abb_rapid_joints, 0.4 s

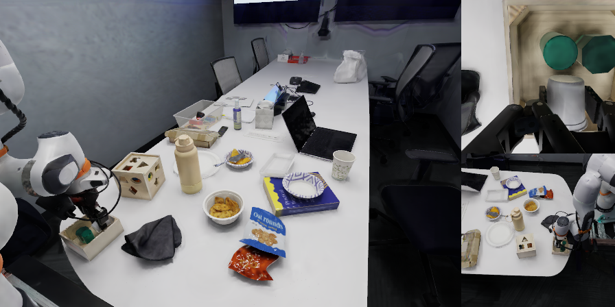R joints 42 28 -2 -151 14 179 31, 311 239 53, -1 -1 -100, 8 100 -1, 42. Camera 27 -412 649, 76 37 -53, 41 -91 -4
MoveAbsJ [42.4,28.0,-1.9,-150.9,14.2,179.0,30.5], vmax, fine, tool0;
g_MoveTo 42.0;

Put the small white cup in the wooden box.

MoveAbsJ [39.7,31.2,0.3,-150.3,13.7,182.6,29.2], vmax, fine, tool0;
g_MoveTo 2.1;
